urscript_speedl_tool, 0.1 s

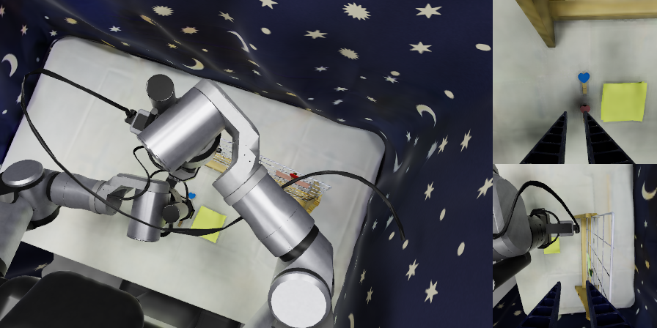R -107 865 157, -16 98 5, 41 2 91, 32. L -191 1198 92, 7 98 16, 91 0 -41, 23. Camera 1283, -1 99 16, 100 1 0

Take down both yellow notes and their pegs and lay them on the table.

halt
